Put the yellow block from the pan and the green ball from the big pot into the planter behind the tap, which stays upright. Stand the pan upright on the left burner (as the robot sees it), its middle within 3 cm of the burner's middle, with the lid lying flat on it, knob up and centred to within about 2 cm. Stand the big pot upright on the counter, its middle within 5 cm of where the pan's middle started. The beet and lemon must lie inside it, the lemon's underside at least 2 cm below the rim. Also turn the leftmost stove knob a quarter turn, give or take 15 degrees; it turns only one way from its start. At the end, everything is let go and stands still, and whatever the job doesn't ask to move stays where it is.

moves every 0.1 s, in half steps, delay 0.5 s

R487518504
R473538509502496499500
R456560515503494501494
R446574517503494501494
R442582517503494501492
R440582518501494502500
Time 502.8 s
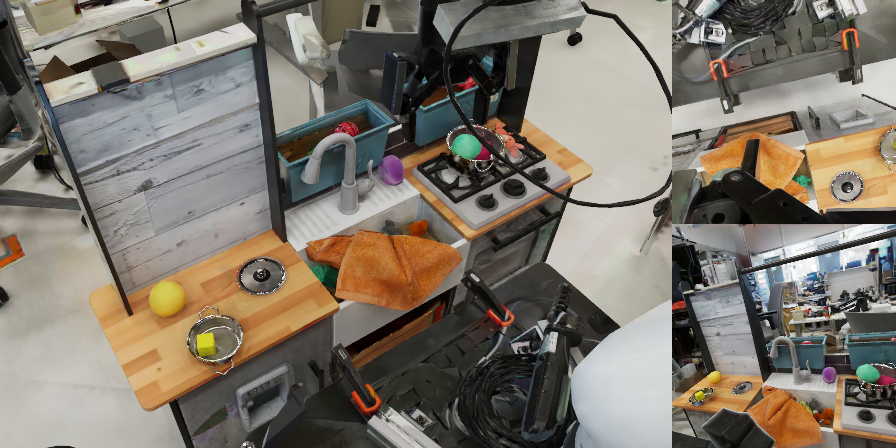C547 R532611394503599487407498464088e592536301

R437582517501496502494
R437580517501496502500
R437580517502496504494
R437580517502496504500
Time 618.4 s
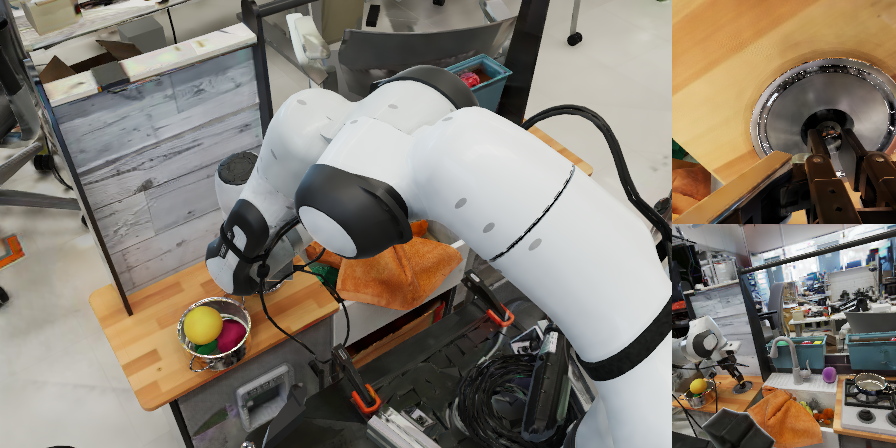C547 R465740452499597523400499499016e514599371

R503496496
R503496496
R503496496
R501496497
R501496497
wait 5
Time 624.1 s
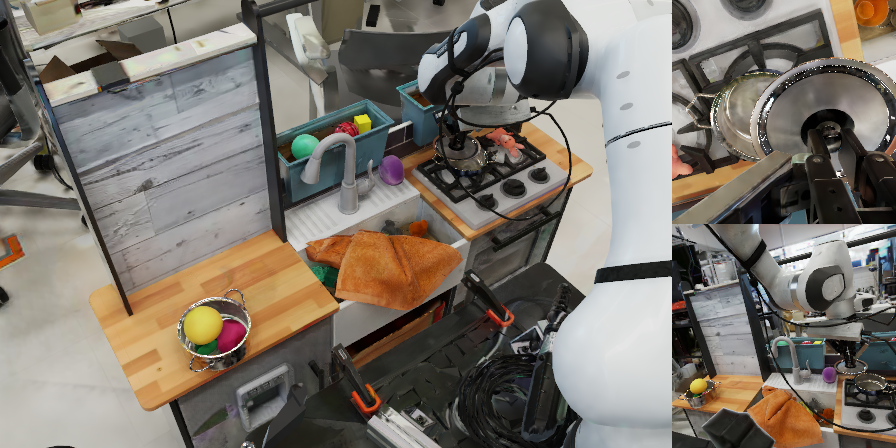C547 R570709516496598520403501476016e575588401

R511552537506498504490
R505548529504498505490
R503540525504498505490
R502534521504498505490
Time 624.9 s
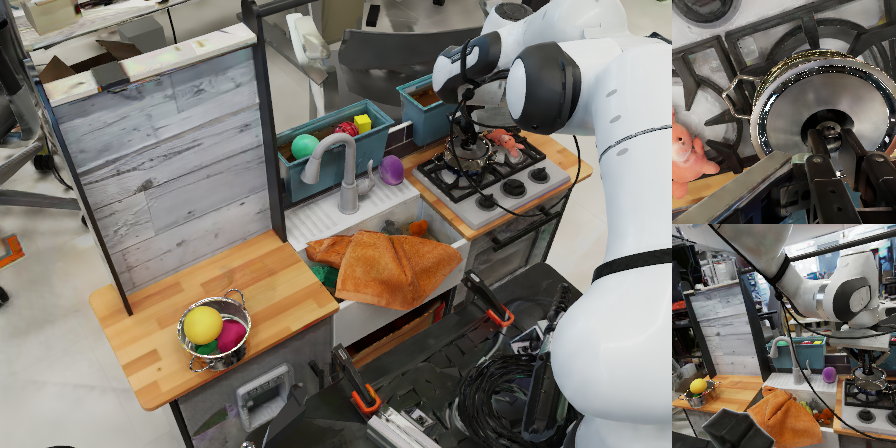C547 R575718523496598520403501474016e578602404

R503520516506498504490
R503516519506498504490
R503512521506498504490
R503512521506498504490
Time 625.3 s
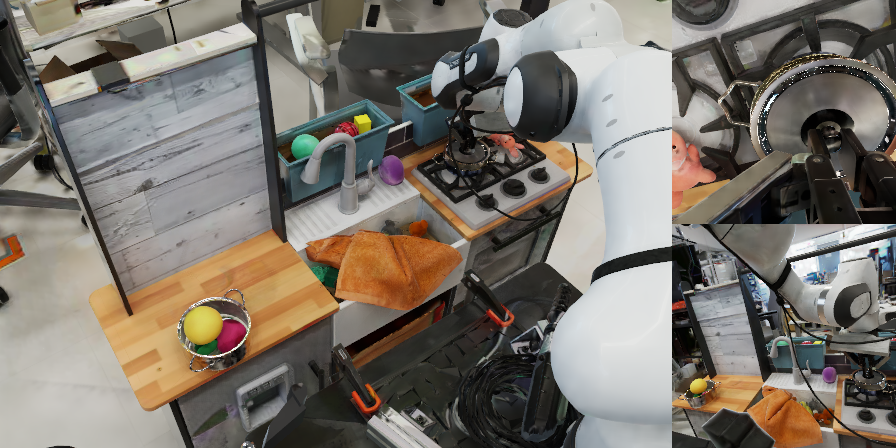C547 R575721522496598519403501474016e578604405

R503514519506498504490
R503514516506500504490
R503512512505500502523
R502506508504500500523
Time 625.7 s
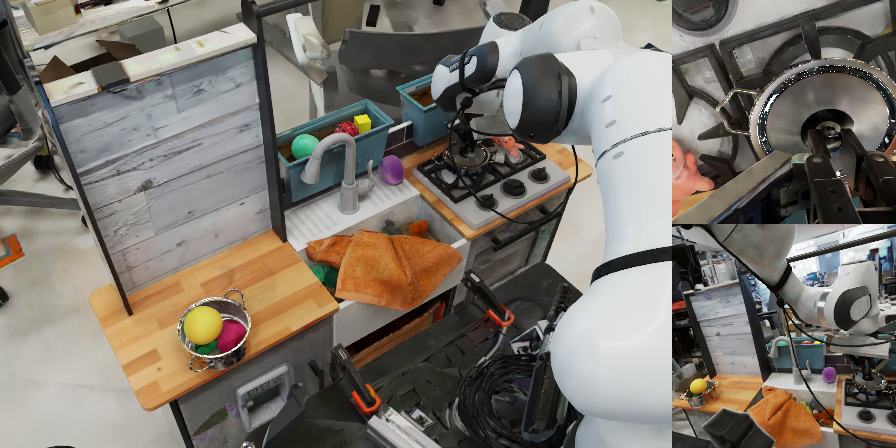C547 R575722522495598519403500474016e578606405

R498500505503500501523
R496496502500500500514
R497496499500500500505
hold
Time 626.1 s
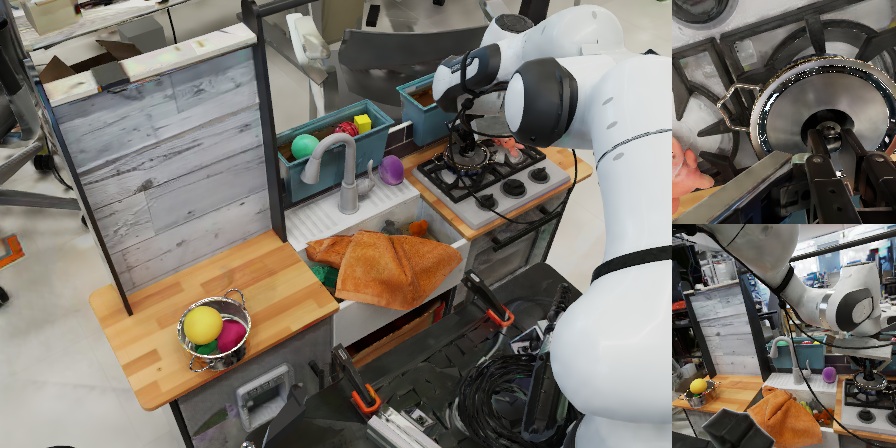C547 R575723524494598521404500474016e579607405

R500500496
R500500496
R500500496
R500500496
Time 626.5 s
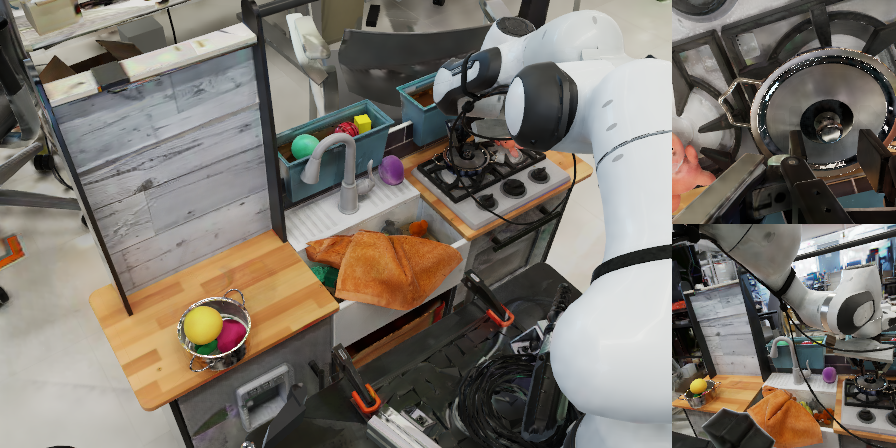C547 R575723525494597522404500473040e579609405

R500500496
R500500496
R500500496
R500500496
R500500496
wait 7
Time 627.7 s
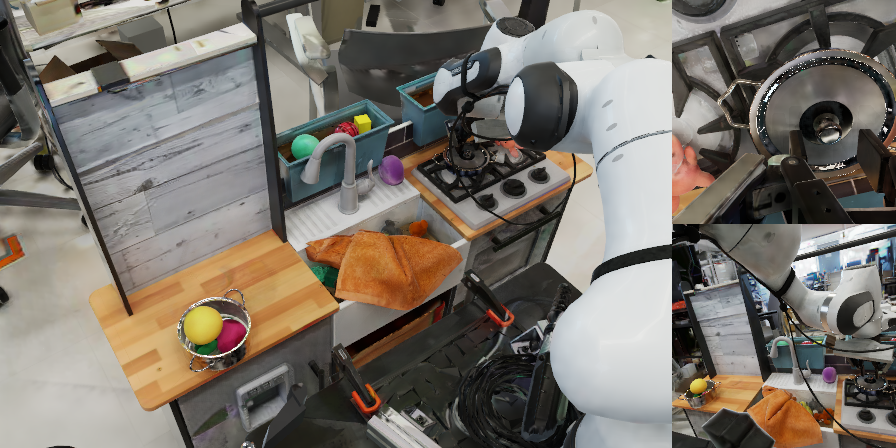C547 R575724524494597522404500473040e579608405

hold
hold
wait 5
R499482498
R499464494
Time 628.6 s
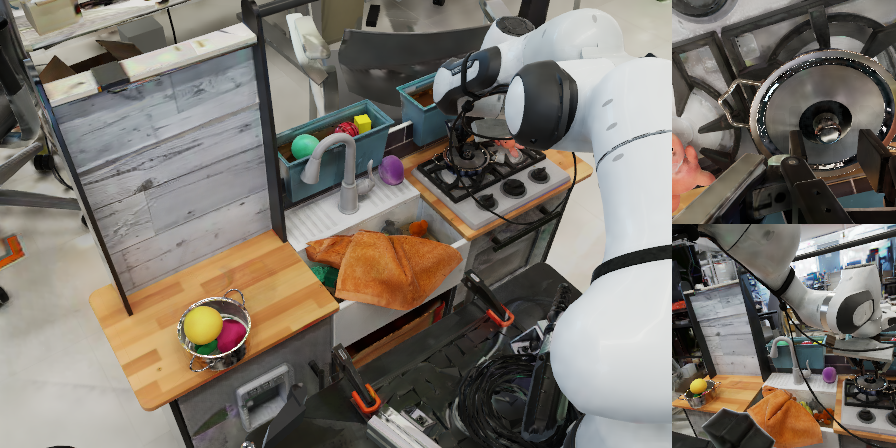C547 R575723524494597522404500473040e579607405

R503448483497498499500
R509440473495494498500
R517464449488488497500
R527492427482482495500
R532520411477478494505
R537534406474476493505
R538540406476476492505
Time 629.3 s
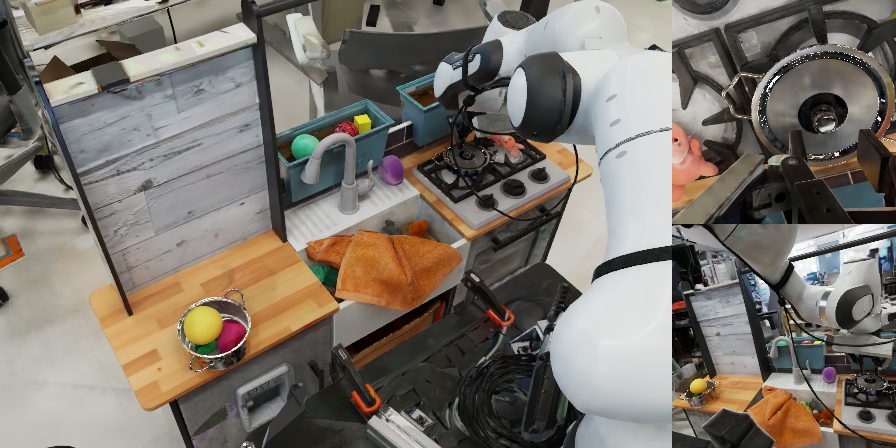C547 R575718524494597522404500473040e579603404

R537540411476476492500
R525526437482480495500
R517530454487484495500
R513532467490488498500
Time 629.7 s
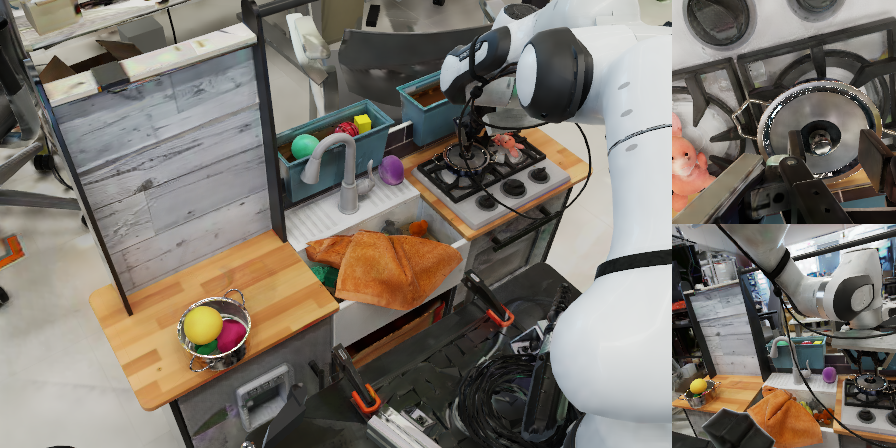C547 R579718514496599513406501465045e580596403

R513536471490488498500
R509538482493492499500
R507538492496494500500
R504538500
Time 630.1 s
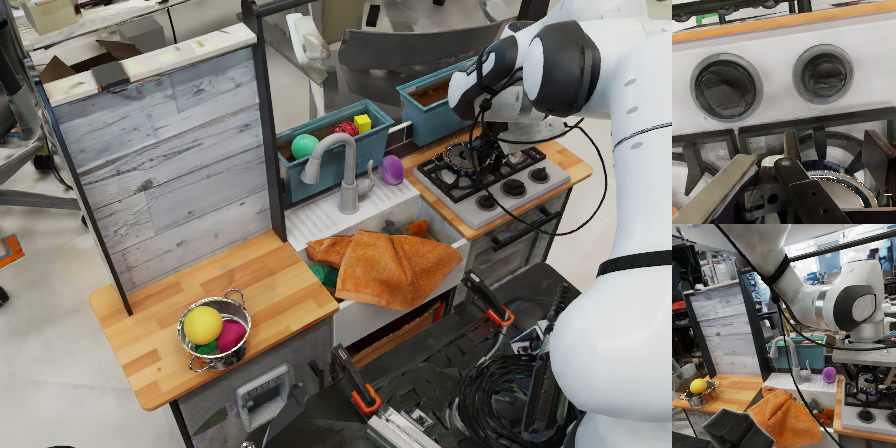C547 R584725504499600504410501457046e581594403

R504534505
R504532509
R505530511
R504530513
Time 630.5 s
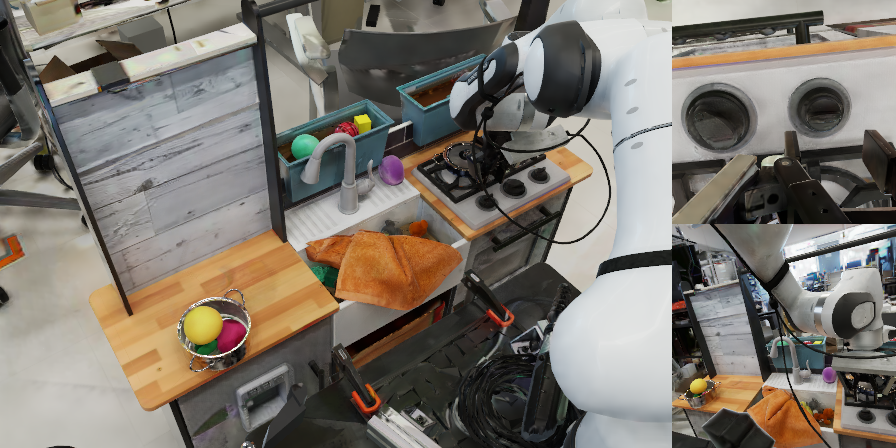C547 R584729499500600500411500454046e582595403

R505530515
R504526518
R505522520
R504518522
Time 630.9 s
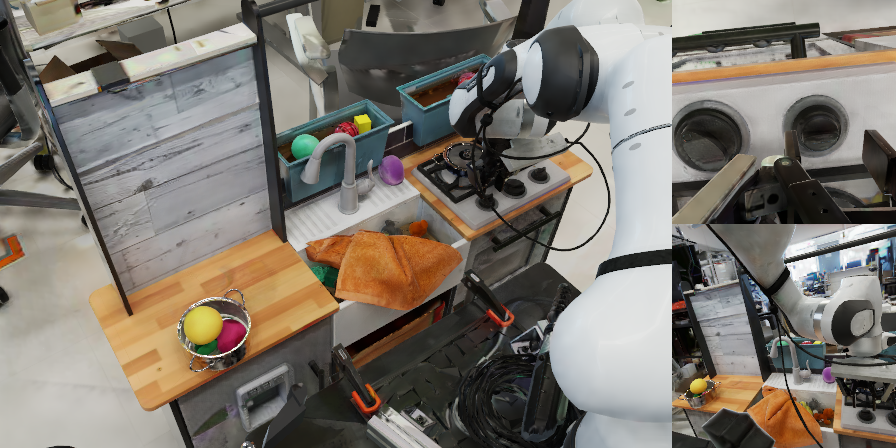C547 R584732497499600499411499454046e582596403

R504514522
R503512521
R500510518
R497504512
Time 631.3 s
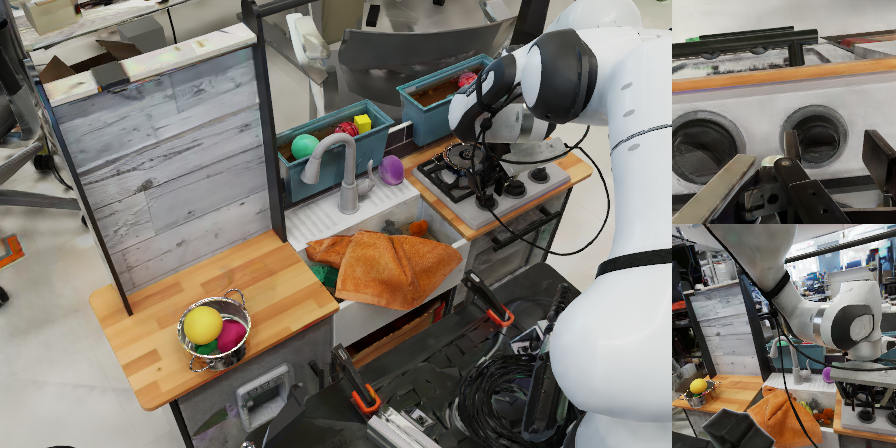C547 R584734496499600498411499454046e582598403

R496500506
R496498502
R497496499
R498498496
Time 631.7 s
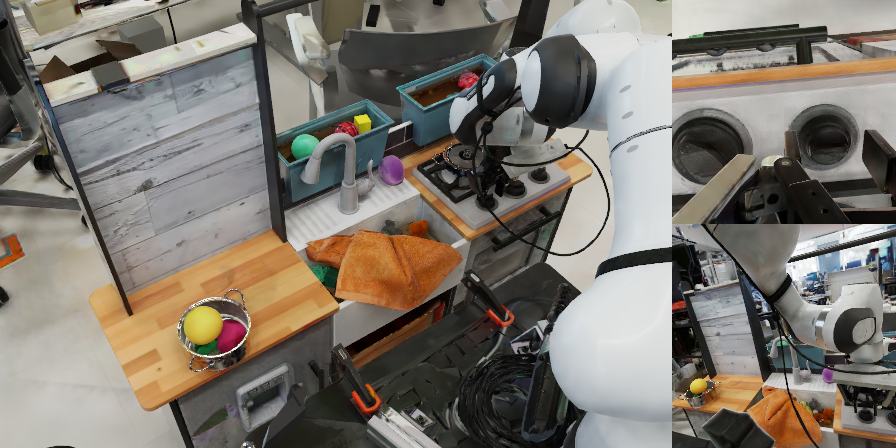C547 R585736498500600499412500453046e582600404

R500498496
R500498496
R500498496
R500498496
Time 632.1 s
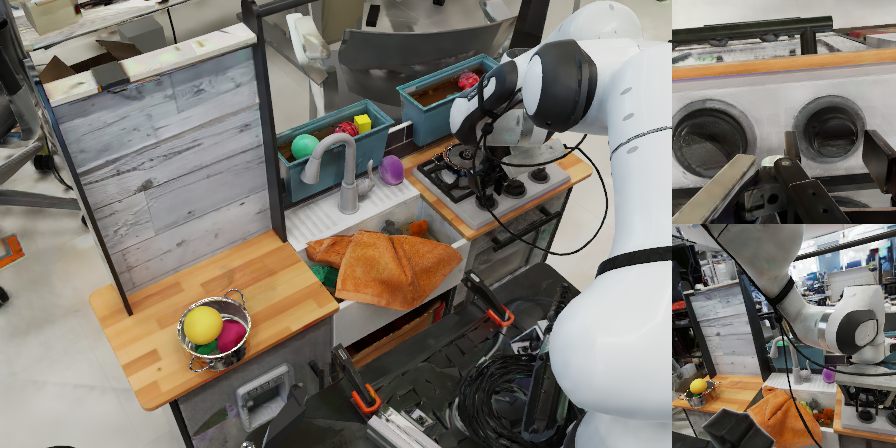C547 R585736499499600500412499453046e583601404

R500498496
R500498496
R500498496
R500498496499500498460
R500498496499500498460
R500498496499500498460
R500498496499500498467
R505500497499500498474
R505500497499500498474
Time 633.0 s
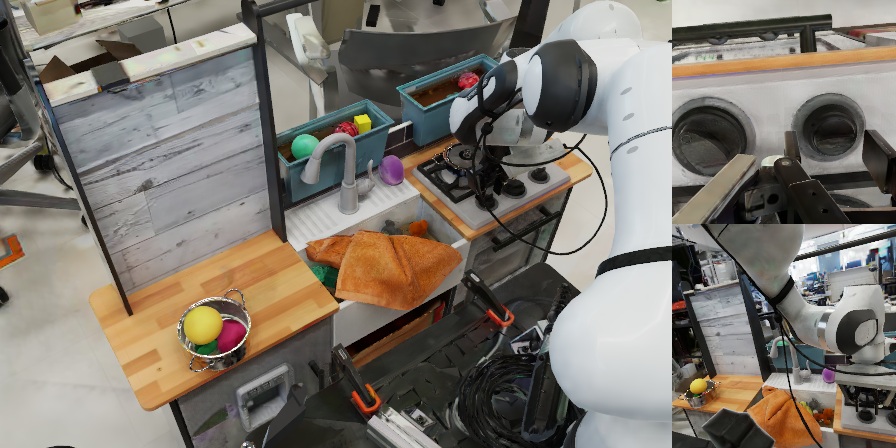C547 R585736499499600500412499453043e583601404

R505500497499500498474
R505500497
R505500497
R505500497
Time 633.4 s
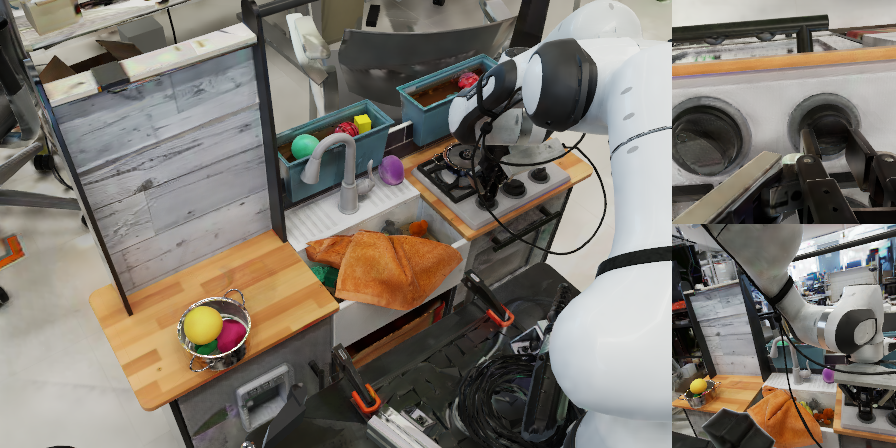C547 R584736499499600500412499452025e583601404

R505500497
R505500497499480498490
R505500497499462498490
R505500497500428500490
R505500497500404500490
R505500497499386503490
R506500499499376503490
R506500499499372503490
R506500499497370504490
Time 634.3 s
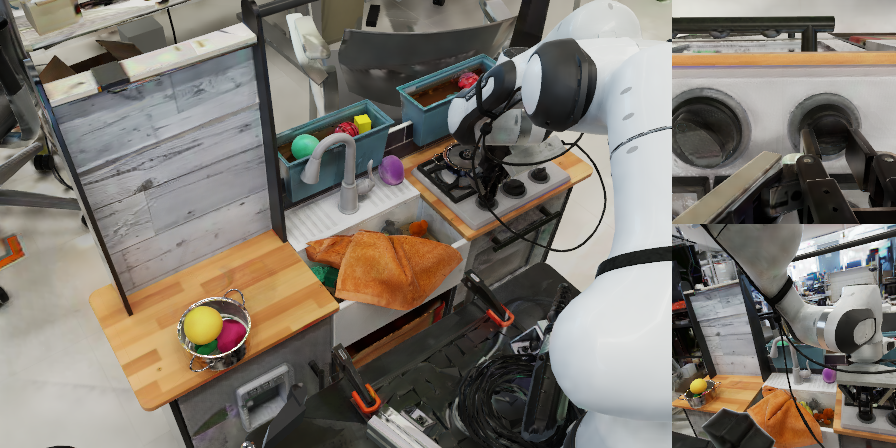C547 R584736499501600500421500439025e583601404

R507500501497380504490
R507500501498390505490
R507500501498410505490
R507500501498426505490
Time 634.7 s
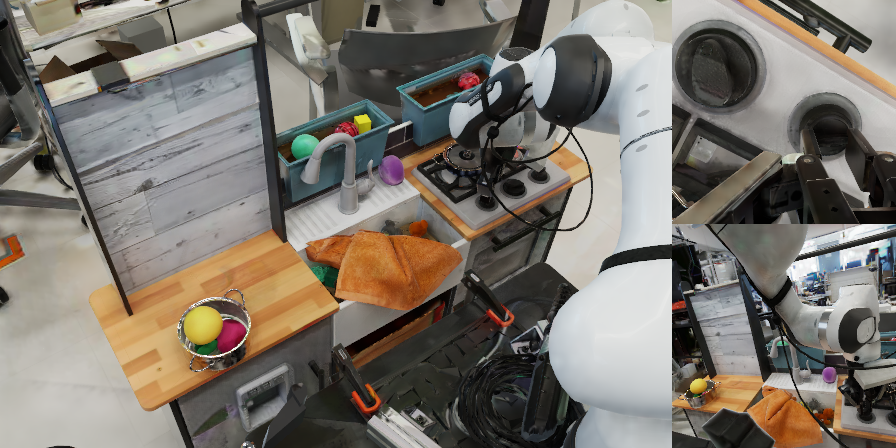C547 R584736499502600500471501404025e587601404

R508500503498454505490
R508500503498476505490
R508500503497490504490
R508500503497496504490
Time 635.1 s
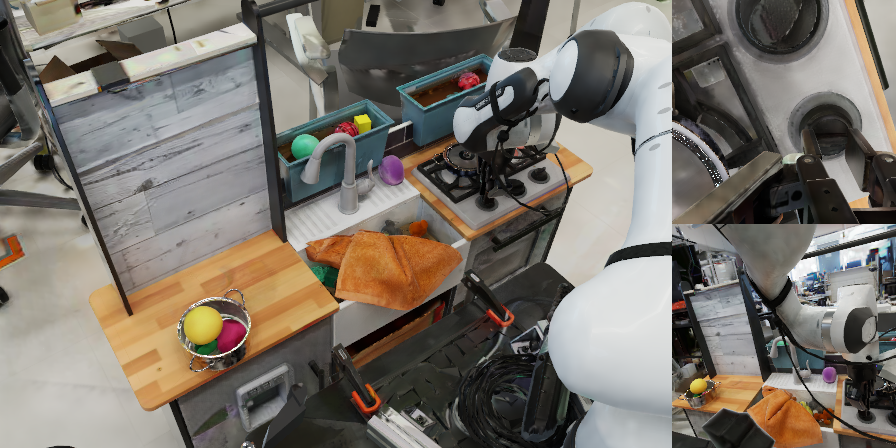C547 R584736498502600501533500406025e591601403

R508500503
R508500503
R508500503
R508500503
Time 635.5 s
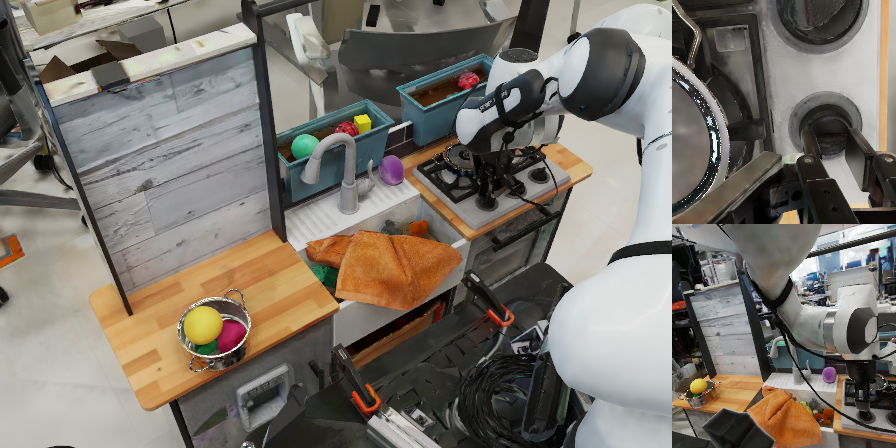C547 R584736498502600501547500412025e593601403

R508500503
R508500503
R508500503
R508500503
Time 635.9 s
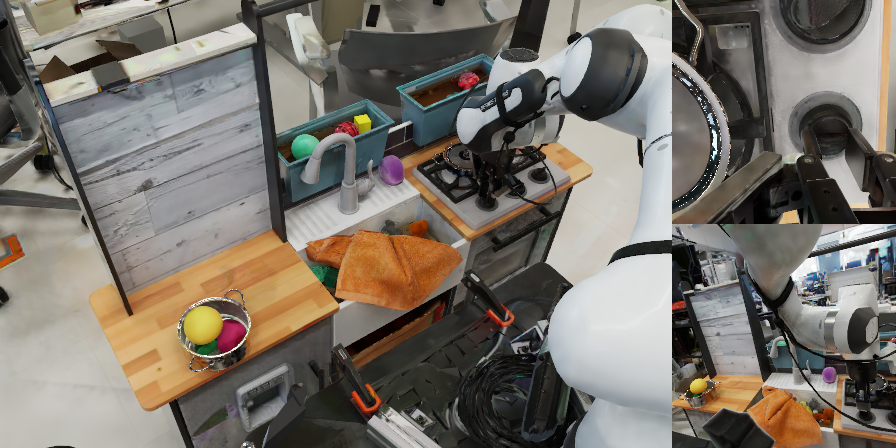C547 R584736498501600500548500412025e593602403

R508500503
R503500501
R500500500
R500500500502500499522
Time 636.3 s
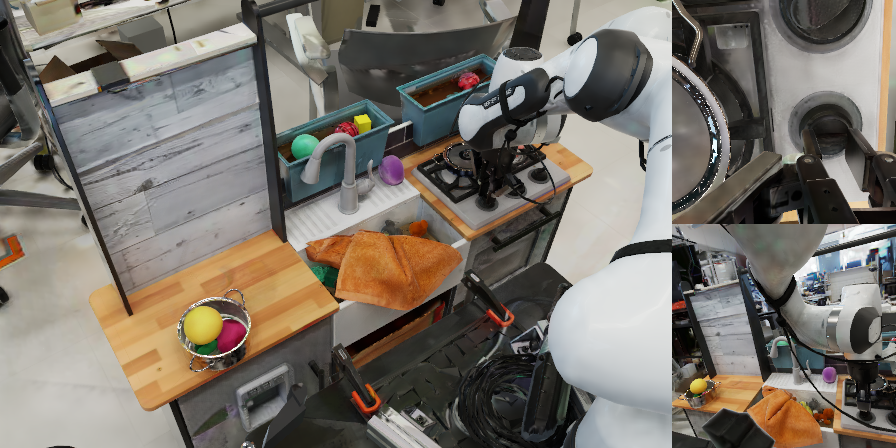C547 R584736498499600499547500412025e594602403

R500500500502500499522
R500500500502500499522
R492500502503500501514
R478498504
R471498505
R473498504
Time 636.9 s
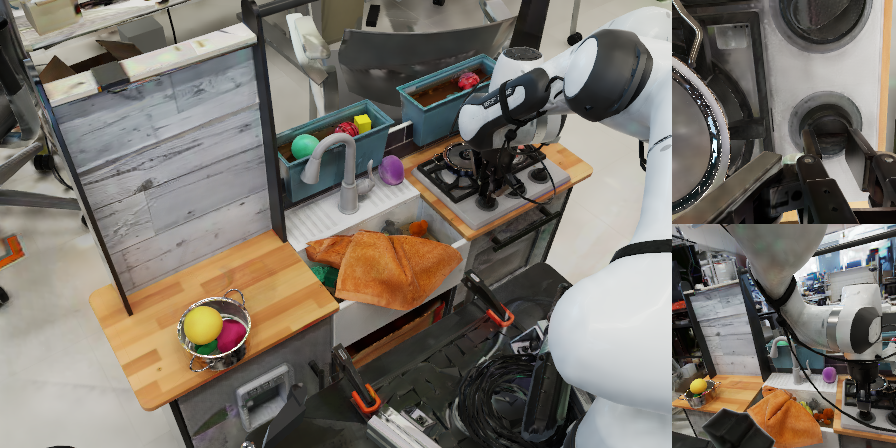C547 R585736498500600499547499412033e595602403

R479498503
R488500503
hold
hold
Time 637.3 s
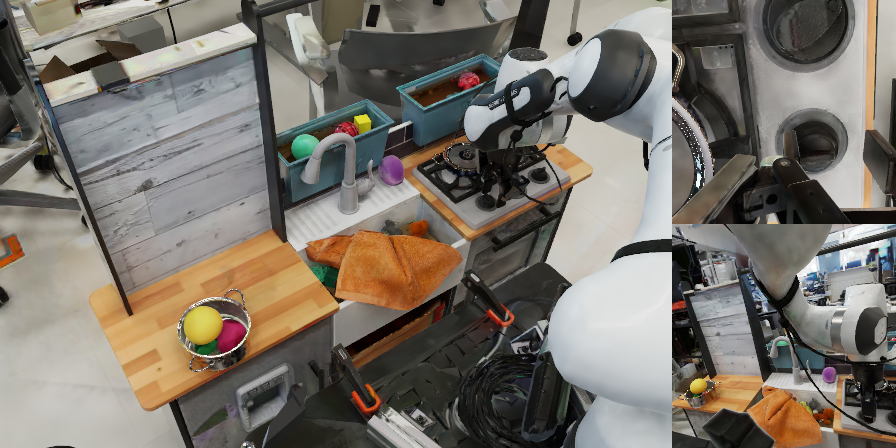C547 R587736498501600498547498412047e595602403

R504500498
R504486494
R505474491
R504452489
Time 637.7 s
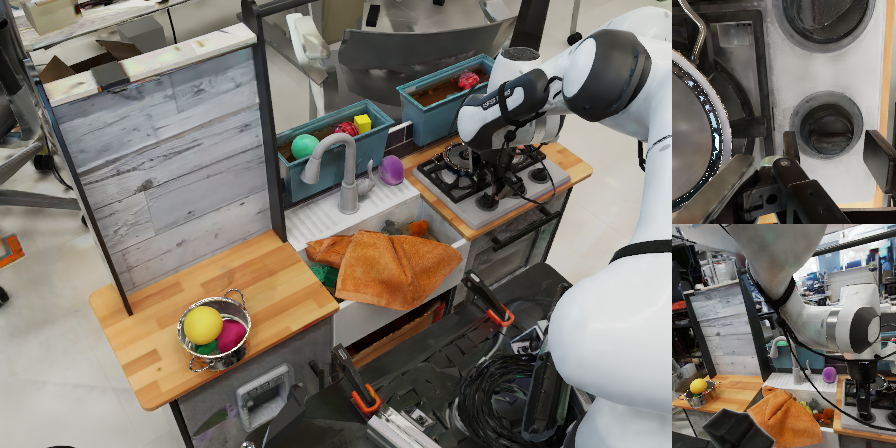C547 R584736499500600500549500413047e594602403

R504434489
R500408491497502499512
R499386489497502499512
R497372486496502500527
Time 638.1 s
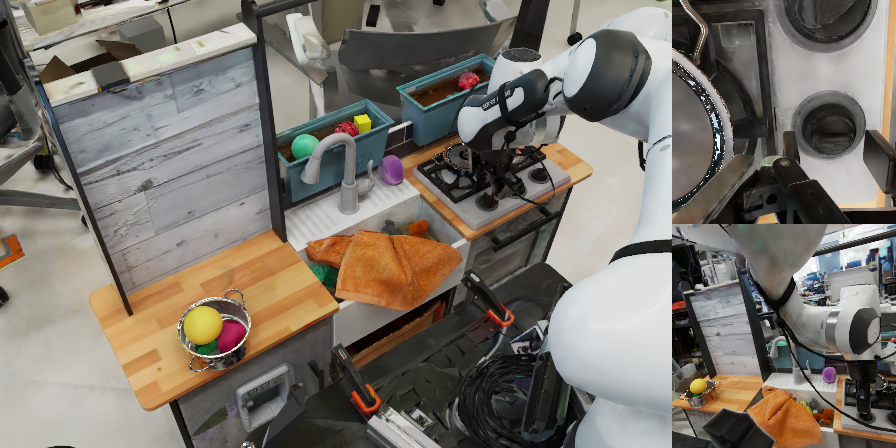C547 R584736499500600500548500412047e594601403

R498364483494502501518
R499376480493502499529
R500392478493500499519
R499430476493500499509
